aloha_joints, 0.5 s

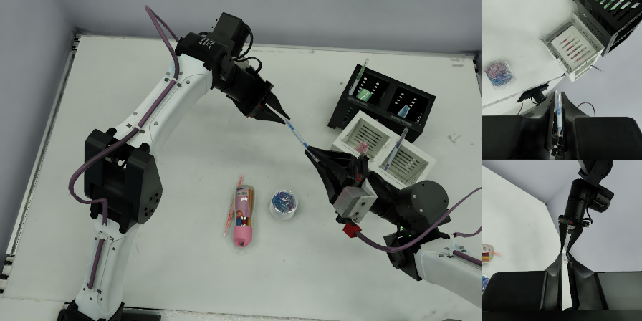R joints 22 84 25 68 -44 -44, 318 -67 224, 40 91 12, 56 -34 75, 7. L joints -23 135 128 -61 38 -66, 429 -14 168, 4 -69 -72, 57 -58 58, 8. Camera 20 51 845, 41 2 -91, 6 -100 1
[-0.402, 2.360, 2.242, -1.062, 0.660, -1.153, 0.09, 0.392, 1.458, 0.430, 1.185, -0.760, -0.761, 0.07]

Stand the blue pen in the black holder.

[-0.402, 2.360, 2.242, -1.059, 0.662, -1.153, 0.37, 0.392, 1.459, 0.425, 1.195, -0.753, -0.762, 0.00]
